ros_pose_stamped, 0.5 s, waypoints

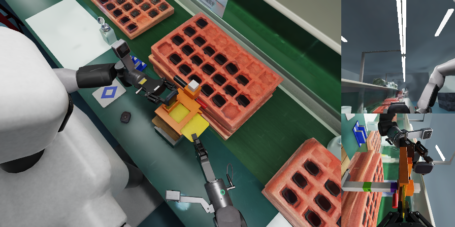R 289 -141 258, 40 92 0, -1 0 100, 3. L 301 -5 327, 8 -88 47, -100 -9 0, 41. Camera 142 -195 851, 23 26 -94, 75 -66 0
right_pose: {position: {x: 0.2894, y: -0.1407, z: 0.2580}, orientation: {x: 0.139, y: 0.693, z: 0.692, w: 0.148}}
right_gripper: {position: 0.0029}
left_pose: {position: {x: 0.3012, y: -0.0052, z: 0.3270}, orientation: {x: 0.380, y: -0.345, z: 0.632, w: 0.580}}
left_gripper: {position: 0.0406}

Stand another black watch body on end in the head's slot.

right_pose: {position: {x: 0.2896, y: -0.1405, z: 0.2577}, orientation: {x: 0.141, y: 0.691, z: 0.695, w: 0.140}}
right_gripper: {position: 0.0000}
left_pose: {position: {x: 0.3016, y: -0.0057, z: 0.3181}, orientation: {x: 0.380, y: -0.344, z: 0.632, w: 0.581}}
left_gripper: {position: 0.0000}
